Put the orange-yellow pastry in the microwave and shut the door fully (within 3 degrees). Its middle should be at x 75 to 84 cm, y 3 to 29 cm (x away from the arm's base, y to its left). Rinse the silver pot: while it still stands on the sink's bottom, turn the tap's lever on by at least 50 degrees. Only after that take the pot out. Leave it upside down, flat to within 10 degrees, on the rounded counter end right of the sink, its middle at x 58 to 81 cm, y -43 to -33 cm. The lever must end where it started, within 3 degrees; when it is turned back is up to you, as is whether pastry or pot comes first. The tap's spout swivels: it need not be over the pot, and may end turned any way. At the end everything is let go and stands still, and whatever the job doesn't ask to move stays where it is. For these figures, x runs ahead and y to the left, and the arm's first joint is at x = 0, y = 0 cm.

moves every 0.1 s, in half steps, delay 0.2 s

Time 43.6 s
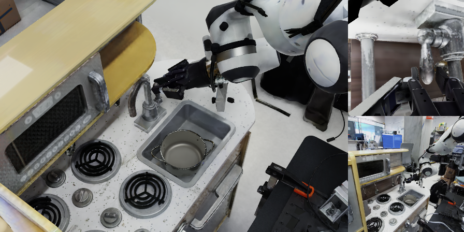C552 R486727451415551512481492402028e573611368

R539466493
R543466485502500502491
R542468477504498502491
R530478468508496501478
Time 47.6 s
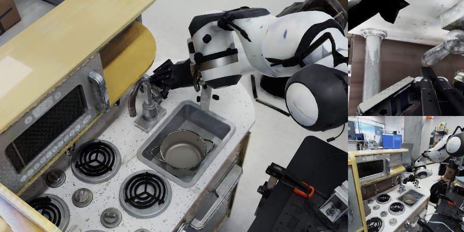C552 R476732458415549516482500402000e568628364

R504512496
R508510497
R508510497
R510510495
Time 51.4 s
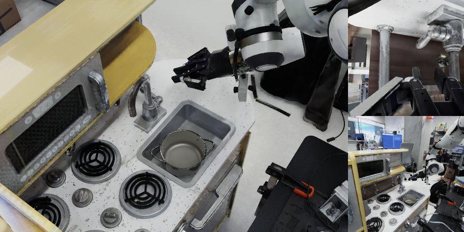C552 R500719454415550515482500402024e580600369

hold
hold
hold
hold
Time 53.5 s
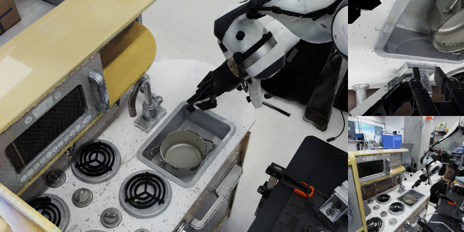C552 R511735439436576491489479403024e581601370

R548518469495500464500e524480504
R544512473496500466500e524478504
R538506479500502468500e524478504
R533500482504502470500e524476502
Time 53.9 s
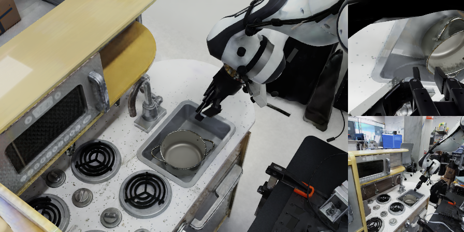C552 R517741435452586486486477404024e583601370

R525494486508502474500e524476502
R519490485510502479500e524474502
R513484487511502481500e526474502
R507480486513502485500e526472502
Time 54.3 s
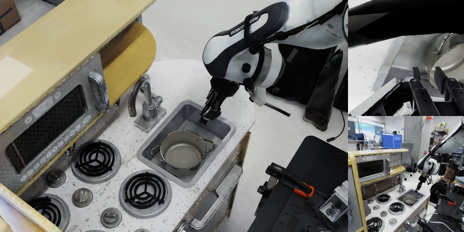C552 R520743434465593488482481403024e585601371

R501476486513502487500e524472500
R497474484513500491500e524470500
R495472482513500493500e522470500
R493470481512500495500e522470500
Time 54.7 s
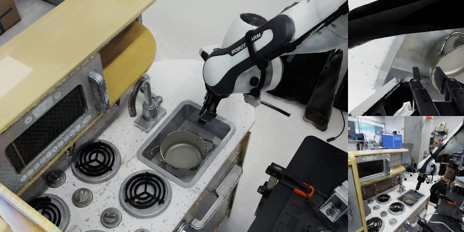C552 R519742434473596495481489402024e587600371

R493468481510500497500e522470500
R493470481510500499500e522472500
R495470482508500501500e520472499
R497472482508500501500e520472499
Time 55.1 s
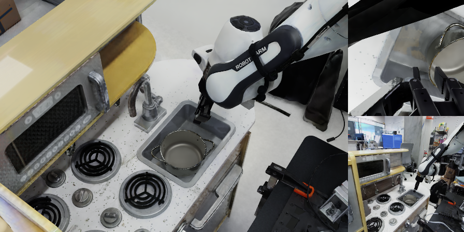C552 R515741434475597501481496402024e588600372

R501476482e518474497
R507478482e516474497
R511480485e514474497
R513480487
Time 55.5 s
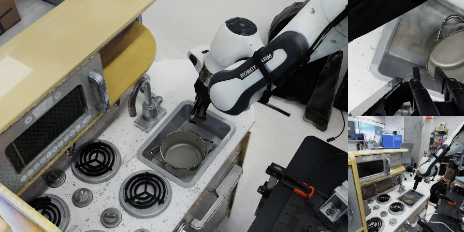C552 R513739433475597504481499402024e589599372

R515482489
R515482489
R515482489
R513484489
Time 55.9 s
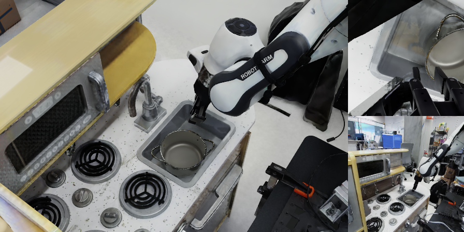C552 R513739432475597504481499402024e590598372

R511488491
R505494492
R500498496
hold
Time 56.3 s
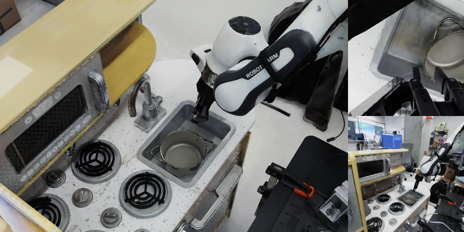C552 R515737431475597505481500402024e591596372

R496504502
R498504504
R498504504
R498504504
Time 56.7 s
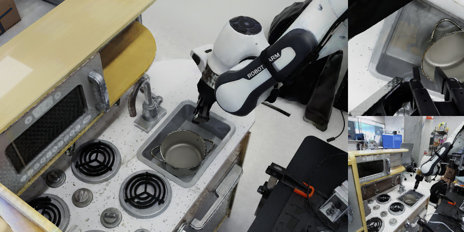C552 R515736431475597504481500402024e591595371

R498504504
R498504504
R498504504
R498504504
R498504504
R498504504
R498504504
R498504504
R498504504
R498504502
R498504502
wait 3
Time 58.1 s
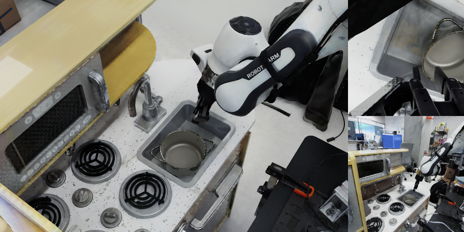C552 R515737431475597504481500402024e591596372

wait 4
R494526498
R484552497
R476572496
R472578498502500502500
R474568502
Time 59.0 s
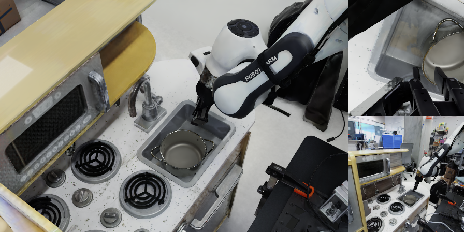C552 R514740430476597504481499402024e590599372

R479556509
R483544511
R487536513
R491526511
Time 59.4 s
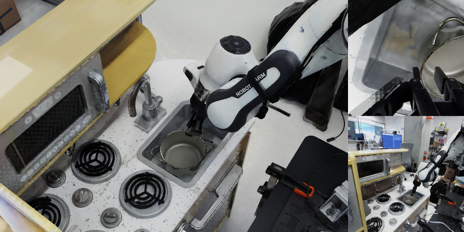C552 R510749429475597504481499402024e586607372

R493522510
R493520508
R493520508
R494522506
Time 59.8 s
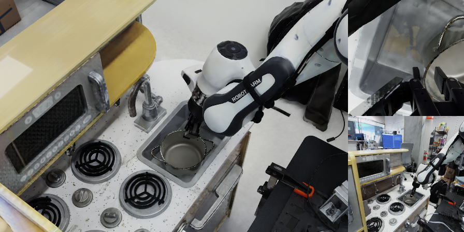C552 R509753430475597505481500402024e585611372

R494524506
R496520506
R498514504
R500508504
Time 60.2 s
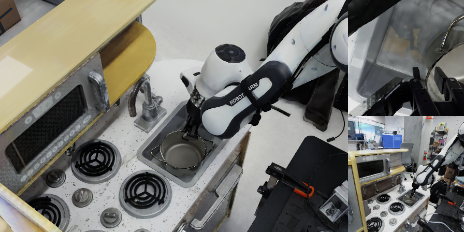C552 R508756430475597505481500402024e584614372

R502504504
R502502504
R502500504500498500476
R502502502500498500476
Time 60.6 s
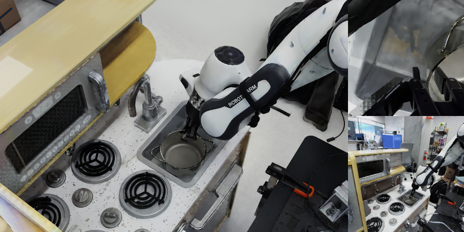C552 R508757431474597505480500402024e584616372

R502502500500498500479
R502502498500498500489
R502502498500500500492
R502502498500500500492
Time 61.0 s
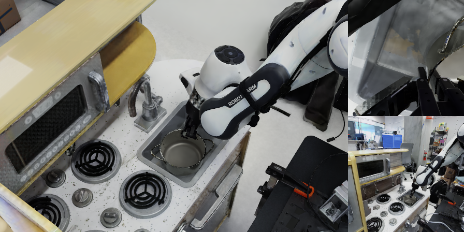C552 R508757431474597505480500402008e584616372

R502502498500500500492
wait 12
R502472498
R502442498
R502414498502500496492
R502388498504500494492
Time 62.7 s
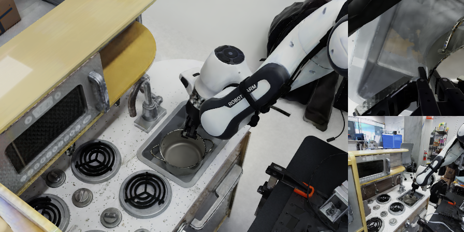C552 R508756432474596506481501402008e583614372

R504376498511502483493
R506370496518504471494
R506372498527506458494
R504372498534508450494
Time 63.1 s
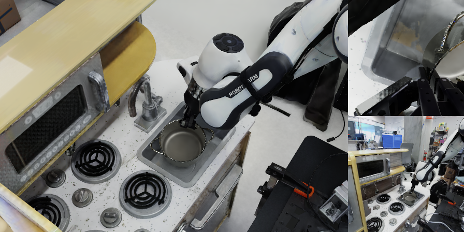C552 R507746434476597510483506402006e581607370

R508380501542510447494
R512390501546510449494
R520412499549510453494
R526432498553510458494
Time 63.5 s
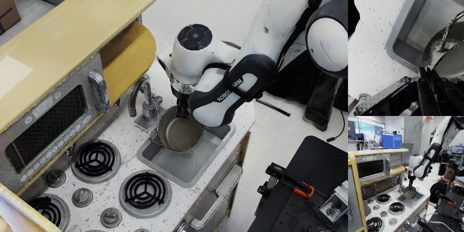C552 R505732436498596528487527405006e565593359

R532456496557510462494
R535472492559510466494
R533486492560510470494
R528496494562508470494
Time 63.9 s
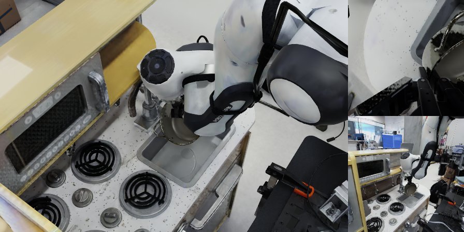C552 R506723437519583553496554416006e548589342

R526500498564506470494
R524500502566504473494
R518504507564502474494
R513508511560502476494
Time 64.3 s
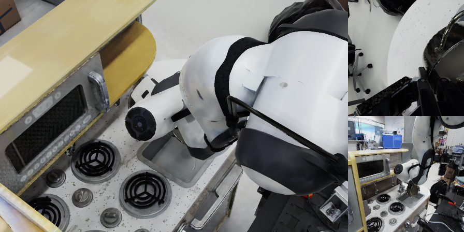C552 R510722435532560573506576435006e536597327

R511526517547502483494
R509542521537500489494
R510560525524500496494
R512568527516502499494
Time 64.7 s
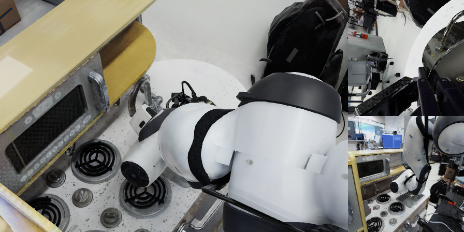C552 R512724435538535586518588456006e530611317

R512562525510504503494
R511552521508504505494
R513538519506506506494
R513528515504508506494e515520537
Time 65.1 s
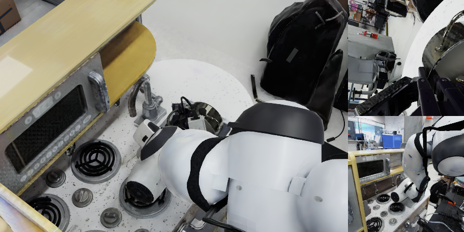C552 R513734437537528589522590463006e530623317

R515516515504508506494e513506539
R517512513502508506494
R517512509500508506494
R518512503500508506494
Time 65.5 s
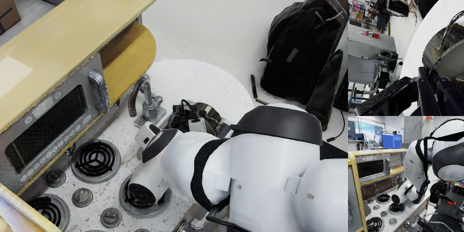C552 R513736440536526589522591465006e532627320

R516512499500508506494
R516512497500508506494
R516512497500508506494
R516512497500508506494
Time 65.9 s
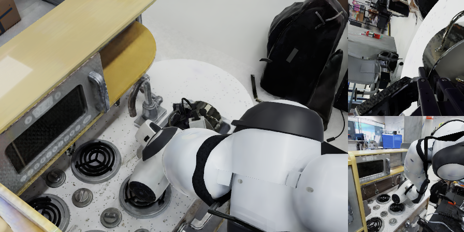C552 R513736441536526589521591465006e532627321

R516512497498506504494
R516512499498506504494
R516512499498506504494
R506508498498506504514
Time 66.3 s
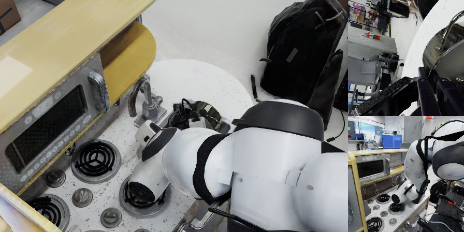C552 R514737441537526589521592465006e532628322

R498504500498506504506
R498504500498504504517
R500500500498504502509
R504500498498504502510
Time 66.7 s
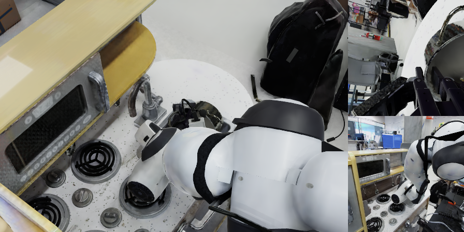C552 R513737441537526589520592465015e532628322

R506502496
R506502496
R506502496
R506500496
R504498498
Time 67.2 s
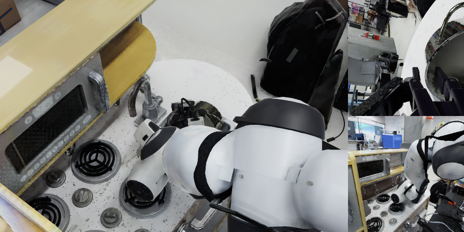C552 R513737441537527589519592465024e533628323

R502496498
R500494498
R492492477
R483492457
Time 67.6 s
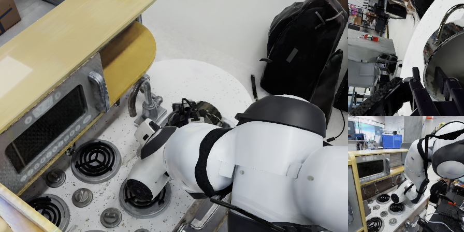C552 R513737441538527588518592464024e533627323

R478488440
R479484430498500498500
R486466439487504507500e487420481
R495452450475510514500e496386500
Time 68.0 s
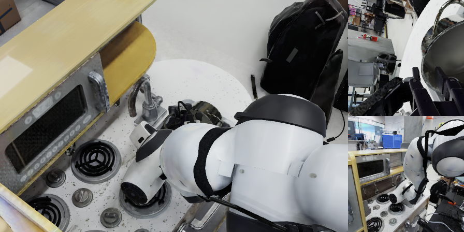C552 R510737437538528588517592463024e532625323

R510440469462516525500
R523438482450518533500
R543454487439520536513
R559470486435522538513
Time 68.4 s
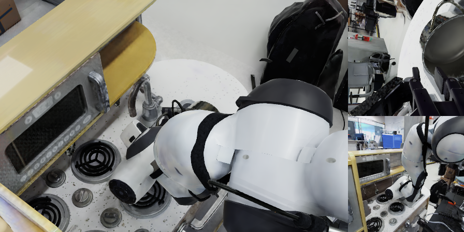C552 R505730431538541583507588453024e533611324

R567486483433524537519
R566494479435522538511
R558500478437522540517
R552502480437520540509
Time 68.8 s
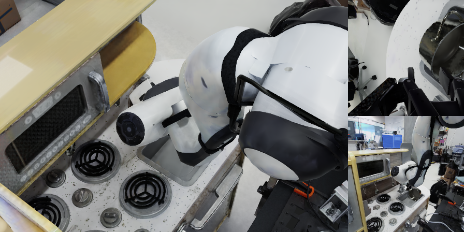C552 R511725434536566566489573432041e541595335

R545506483439520540516
R539510489441520540508
R532516496443520542513
R524522500443522542506
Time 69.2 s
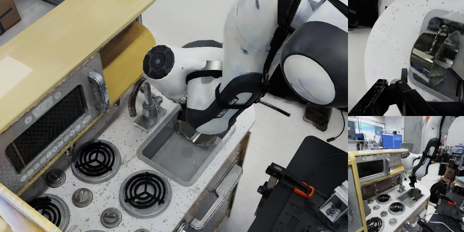C552 R517723434527588539470546417058e556584349

R518530507443522542510
R513536513443524540505
R505544518445524540510
R498556522445524542506
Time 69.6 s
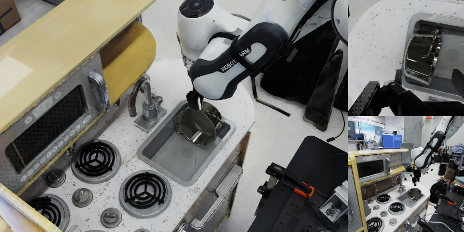C552 R521721436510599511455514412071e574583361

R494564524443524542510
R490568525443526542505
R487566517458520531500
R483564509472514522500
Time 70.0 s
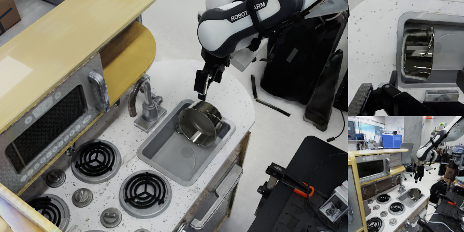C552 R523721440491598485447483417082e587591369

R480560497485508511500
R477552484490506505500
R481544481492504503500
R489542481492504501500
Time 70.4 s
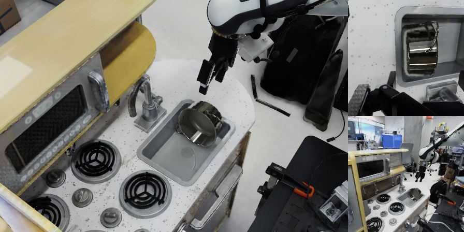C552 R523723444480595474445467423084e592601373

R495538486494504500500
R502530494
R504518500
R504504504
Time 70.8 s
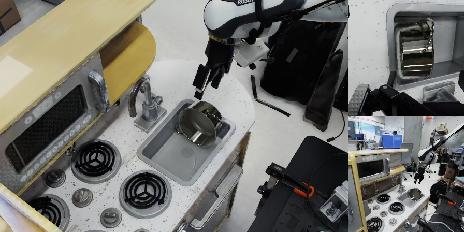C552 R521727441478593471444464425084e591605373

R504496504
R504492502
R504494498
R504496494
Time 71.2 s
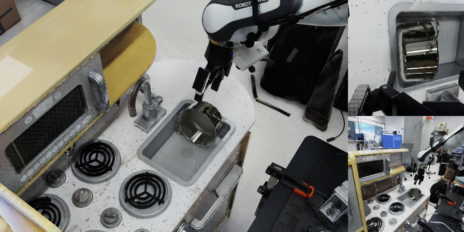C552 R521729442478593472443464426084e589607373

R504496494
R502496494
R502496494
R502496496
R502496496
R502496496
R502498496
R502498496
R502500496
hold
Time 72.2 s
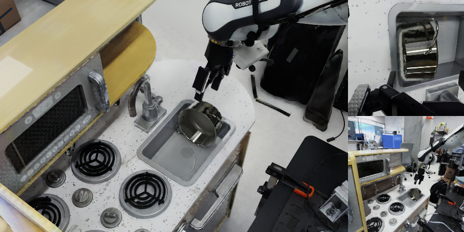C552 R521729442478593471444464426084e589606373

hold
hold
hold
hold
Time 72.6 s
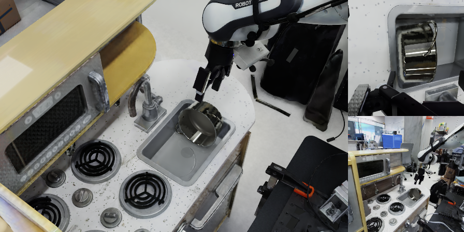C552 R521729441479593471444464426084e590606373

R500518500
R500538498
R498552496
R494560496
R490552499
R486550501
R484542505
